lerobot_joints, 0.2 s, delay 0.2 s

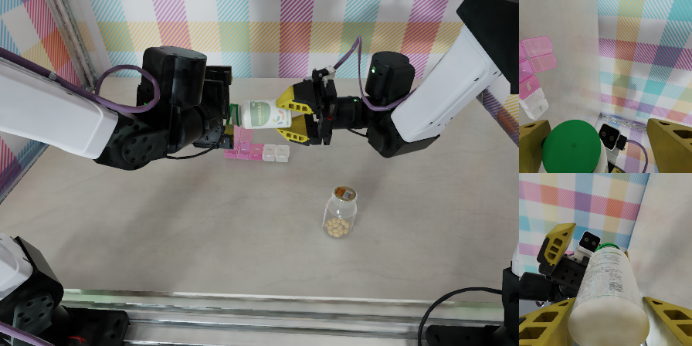R joints 21 119 52 67 -73 79, 336 -6 158, -7 100 -1, 19 0 -98, 49. L joints -41 80 33 27 -23 -104, 346 92 173, 90 -27 -33, 34 0 94, 79. Camera -150 5 479, 72 5 -69, 5 -100 -1
{"right_j1.pos": 21.2, "right_j2.pos": 119.1, "right_j3.pos": 51.7, "right_j4.pos": 67.2, "right_j5.pos": -73.4, "right_j6.pos": 79.4, "right_grip.pos": 53, "left_j1.pos": -40.7, "left_j2.pos": 80.3, "left_j3.pos": 33.2, "left_j4.pos": 26.8, "left_j5.pos": -22.6, "left_j6.pos": -103.7, "left_grip.pos": 85}

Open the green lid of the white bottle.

{"right_j1.pos": 21.2, "right_j2.pos": 119.0, "right_j3.pos": 51.7, "right_j4.pos": 67.2, "right_j5.pos": -73.4, "right_j6.pos": 79.4, "right_grip.pos": 42, "left_j1.pos": -37.8, "left_j2.pos": 76.1, "left_j3.pos": 35.5, "left_j4.pos": 21.9, "left_j5.pos": -20.3, "left_j6.pos": -102.8, "left_grip.pos": 85}
